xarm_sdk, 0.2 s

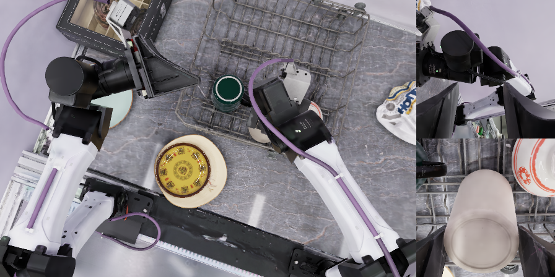R 326 -21 127, 45 0 -89, 2 -100 1, 67. L 298 165 369, 54 -84 10, -32 -10 94, 44. Camera 149 86 878, 11 4 -99, 32 -95 0
right.set_servo_cartesian([326.2, -21.2, 127.4, 179.6, -27.0, 1.3])
right.set_gripper_position(669)
left.set_servo_cartesian([297.7, 165.4, 368.7, 84.2, -18.8, 34.5])
left.set_gripper_position(437)

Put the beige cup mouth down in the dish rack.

right.set_servo_cartesian([326.6, -20.7, 126.2, 180.1, -27.4, 1.1])
right.set_gripper_position(321)
left.set_servo_cartesian([297.7, 165.4, 368.6, 84.1, -18.8, 34.5])
left.set_gripper_position(435)
